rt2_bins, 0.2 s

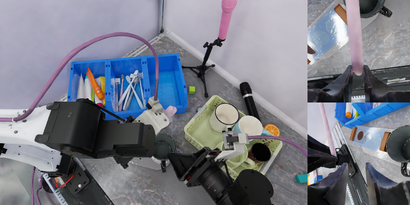R 268 41 254, 20 93 -30, 55 -36 -75, 26. L 198 132 235, 45 -5 -89, -13 -99 -1, 13. Camera 145 -3 767, 32 33 -89, 73 -69 0

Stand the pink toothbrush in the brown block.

0 127 127 130 136 130 131 171 126 120 129 129 127 120 255
